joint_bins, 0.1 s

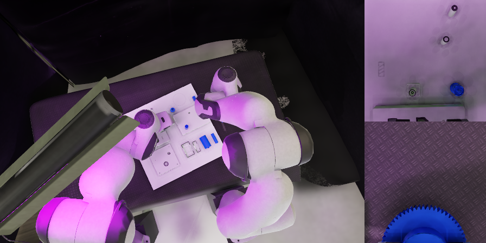R joints -9 23 -2 -136 1 158 27, 490 -338 58, -1 0 -100, 14 -99 0, 33. L joints -20 19 -11 -138 9 157 1, 429 -8 87, 2 -2 -100, 12 -99 2, 27. Camera 194 -61 1257, 20 -7 -98, -32 -95 0

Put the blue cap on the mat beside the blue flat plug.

128 130 128 128 128 129 128 0 126 130 128 130 129 128 126 91
